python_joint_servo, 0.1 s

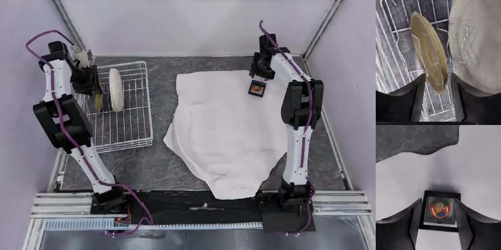R joints 4 135 118 -41 12 17, 558 -288 64, 53 -17 -83, -29 -96 1, 53. L joints 23 114 105 -58 19 17, 424 426 136, 43 -18 -89, -3 -98 19, 39. Camera -160 47 890, 49 0 -87, -1 -100 -1
right.servo_j([0.069, 2.359, 2.056, -0.718, 0.209, 0.302])
right.gripper.move(0.053)
left.servo_j([0.400, 1.997, 1.825, -1.020, 0.336, 0.304])
left.gripper.move(0.039)

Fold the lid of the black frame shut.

right.servo_j([0.071, 2.320, 2.018, -0.794, 0.192, 0.325])
right.gripper.move(0.052)
left.servo_j([0.395, 2.003, 1.803, -1.010, 0.356, 0.300])
left.gripper.move(0.040)
